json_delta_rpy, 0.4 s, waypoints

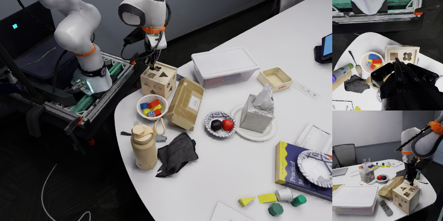R 271 109 179, -10 0 -99, 5 100 0, 0. Camera 662 -571 834, -26 56 -79, 91 42 0

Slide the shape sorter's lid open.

{"arm": {"position": {"x": 1.9, "y": -3.0, "z": -25.4}, "rotation": {"roll": 0.1, "pitch": -0.2, "yaw": 0.0}}}
